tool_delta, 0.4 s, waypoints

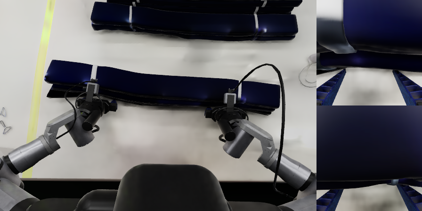R 281 965 225, 2 79 62, 100 0 -3, 103. L -256 965 266, 8 78 62, 99 0 -13, 102. Camera 1003, 0 97 24, 100 0 0

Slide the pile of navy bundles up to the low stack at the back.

R543501532500505500501 L541495532501505499501
